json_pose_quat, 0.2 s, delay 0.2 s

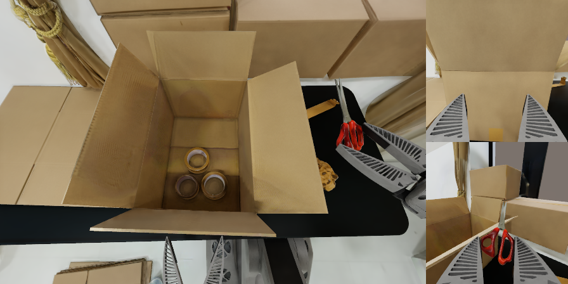R 474 -58 365, 78 57 -25, 60 -80 2, 69. L 275 284 202, 99 1 -15, 1 -100 0, 120. Camera 321 238 698, 40 0 -91, 0 -100 0
{"right": {"position": [0.474, -0.058, 0.365], "rotation": [0.185, -0.749, -0.255, -0.583], "gripper": 0.069}, "left": {"position": [0.275, 0.284, 0.202], "rotation": [0.003, -0.757, -0.004, -0.653], "gripper": 0.120}}

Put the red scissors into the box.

{"right": {"position": [0.497, 0.000, 0.423], "rotation": [0.228, -0.697, -0.361, -0.576], "gripper": 0.062}, "left": {"rotation": [0.004, -0.757, -0.004, -0.653]}}
